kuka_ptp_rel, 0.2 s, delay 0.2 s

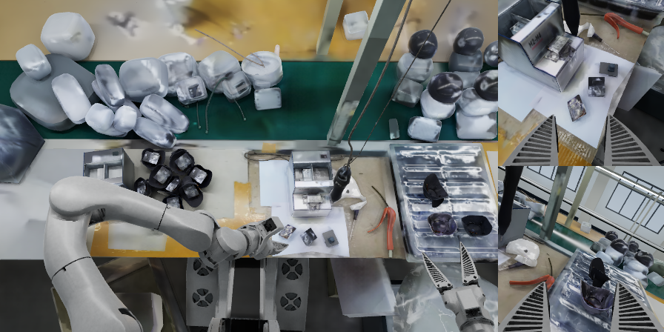R joints -155 -28 49 -99 30 30 33, 302 -573 173, 95 10 -30, 22 -88 42, 95. L joints -8 40 116 -141 -112 24 48, 339 -89 122, 29 -46 -84, -84 -54 0, 70. Camera 73 -6 1263, 40 2 -92, 5 -100 0

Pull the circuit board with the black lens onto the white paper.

END
